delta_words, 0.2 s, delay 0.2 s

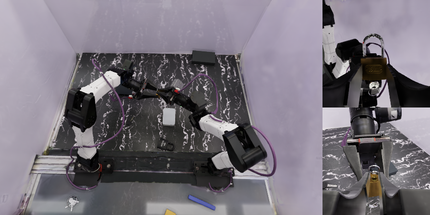R -11 701 448, -87 -10 48, 49 -14 86, 14. L -27 740 460, 85 47 -23, 30 -7 95, 36. Camera 929, 0 89 46, 100 0 0

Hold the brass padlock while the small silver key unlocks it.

R right 2 down 2 near 1 tipnear 3 ccw 11 close 14 L left 1 down 1 near 1 cw 1 close 36
